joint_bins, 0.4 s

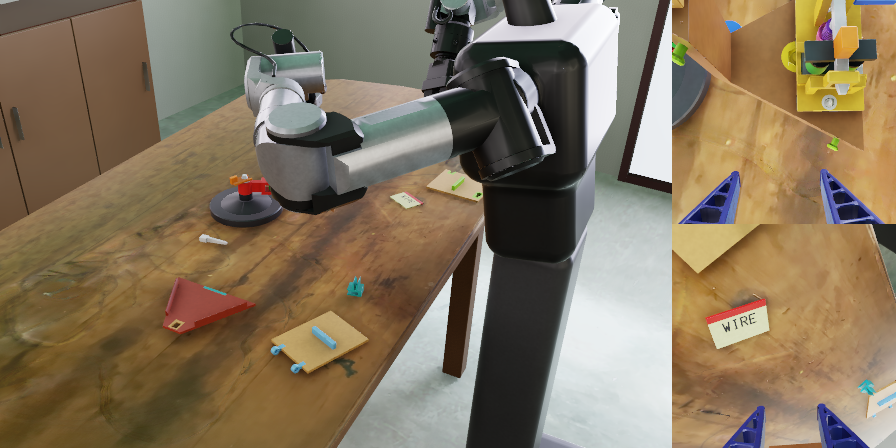R joints -9 -104 16 -111 -135 66 41, 255 -270 162, -11 53 -84, -79 47 40, 30. L joints -65 67 -47 -113 89 68 109, 389 83 169, 16 -49 -86, -98 -21 -7, 45. Camera -241 1130 788, 40 -76 -51, -88 -47 0

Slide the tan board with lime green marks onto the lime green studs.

141 103 133 95 162 95 114 72 128 128 128 128 128 128 128 113
